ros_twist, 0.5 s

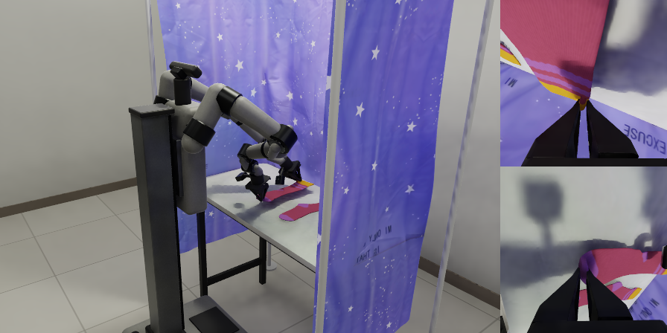R 308 -50 47, 27 8 -96, 92 27 28, 9. L 584 17 49, 58 -23 -78, -12 93 -36, 9. Camera -733 -1428 823, 55 76 -34, 81 -58 0

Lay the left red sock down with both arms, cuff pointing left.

right_twist: {linear: {x: 0.012, y: -0.012, z: 0.071}, angular: {x: 0.00, y: 0.02, z: 0.56}}
right_gripper: {position: 0.000}
left_twist: {linear: {x: -0.058, y: 0.126, z: 0.073}, angular: {x: 0.09, y: 0.05, z: 0.57}}
left_gripper: {position: 0.000}
